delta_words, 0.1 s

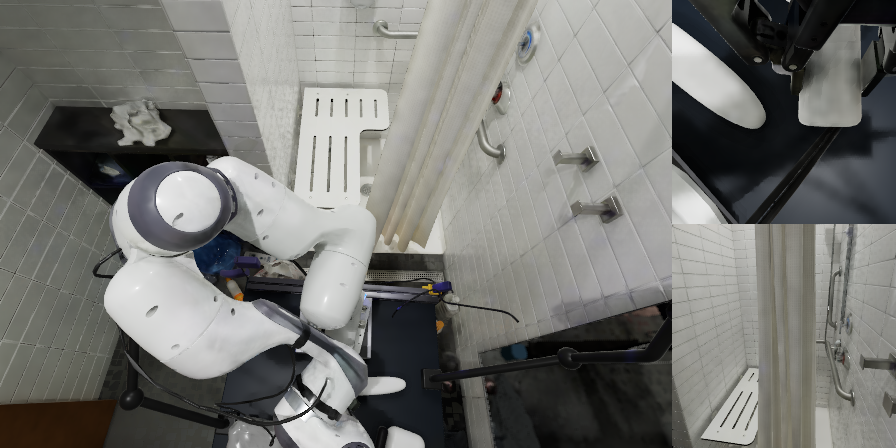R -16 901 -49, -13 98 15, -76 0 -65, 42. Camera 1390, 0 89 46, 100 0 0

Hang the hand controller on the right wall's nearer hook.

R right 3 up 1 tipaway 0 close 40
